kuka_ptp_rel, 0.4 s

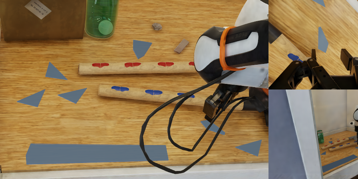R joints -34 34 17 -112 -16 144 -47, 586 -174 65, -1 2 -100, -65 76 2, 50. Camera 3 202 870, 62 -18 -77, -11 -98 14

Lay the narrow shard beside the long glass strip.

PTP_REL {A1 0.29, A2 1.23, A3 -0.43, A4 0.33, A5 -0.46, A6 0.89, A7 0.25}
GRIP(49.9)
